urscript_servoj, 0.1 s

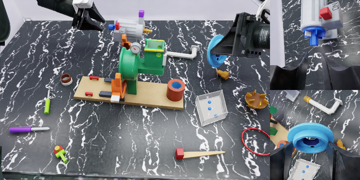R joints -5 87 46 6 -44 2, 383 -224 127, 65 63 -43, 48 -78 -41, 69. L joints -2 137 121 -56 62 102, 520 153 123, 11 -89 -43, -86 13 -49, 28. Camera -104 -8 483, 67 5 -74, 6 -100 -2
servoj([-0.0956, 1.5271, 0.7989, 0.1073, -0.7612, 0.0420]) # right
rq_move(60) # right
servoj([-0.0412, 2.3827, 2.1035, -0.9731, 1.0859, 1.7812]) # left
rq_move(175) # left

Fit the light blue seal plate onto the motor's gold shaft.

servoj([-0.0454, 1.7285, 0.9200, 0.3697, -0.9138, 0.3205]) # right
rq_move(175) # right
rq_move(173) # left
